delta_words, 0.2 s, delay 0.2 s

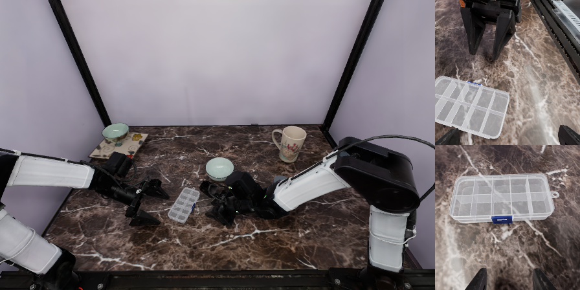R -26 624 397, -70 64 30, 40 1 91, 45. L -184 580 371, 85 52 -12, -10 -6 -99, 92. Camera 655, -1 65 76, 100 1 0

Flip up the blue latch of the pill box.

R left 12 up 15 away 2 tipaway 2 ccw 1 tipleft 3 close 1 L right 10 near 2 tipaway 2 cw 3 tipright 5 open 1
